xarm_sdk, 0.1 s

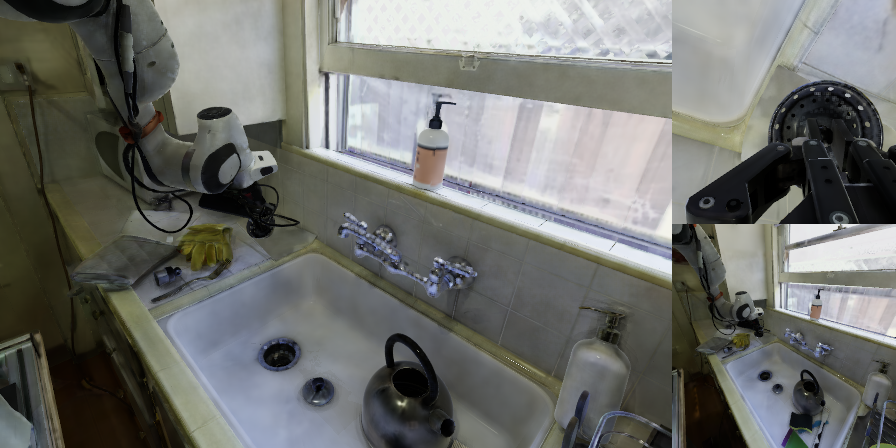R 597 264 114, 34 19 -92, -46 89 1, 15. Camera 174 -527 575, 59 67 -46, 76 -65 2
arm.set_servo_cartesian([596.8, 263.6, 113.8, 179.3, 22.7, -152.8])
arm.set_gripper_position(141)

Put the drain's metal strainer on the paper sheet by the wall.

arm.set_servo_cartesian([654.8, 328.5, 82.4, 180.2, 28.7, -150.5])
arm.set_gripper_position(2)
